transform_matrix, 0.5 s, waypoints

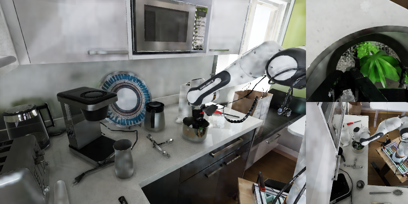R 413 -340 38, -15 6 -99, 17 98 3, 54. Camera 324 530 562, 40 -84 -36, -90 -43 1
matrix: -0.974 0.174 -0.147 0.413 0.167 0.984 0.060 -0.340 0.155 0.034 -0.987 0.038; gripper: 0.054

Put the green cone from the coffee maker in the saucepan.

matrix: -0.971 0.185 -0.153 0.416 0.183 0.983 0.027 -0.345 0.155 -0.001 -0.988 0.032; gripper: 0.067
